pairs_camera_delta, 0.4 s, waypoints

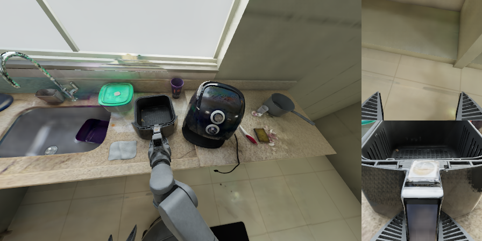R -129 105 622, -23 -27 93, 97 -15 20, 50. L -318 624 602, -21 2 98, 95 -22 21, 119. Base. Camera 625, 10 -49 -86

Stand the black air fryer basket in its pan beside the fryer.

R: position x=+1 y=+3 z=+5 rotation rx=-0.3 ry=+0.2 rz=-0.3 grip=-42 | base forward=+0 left=+0 turn_left=+0.0
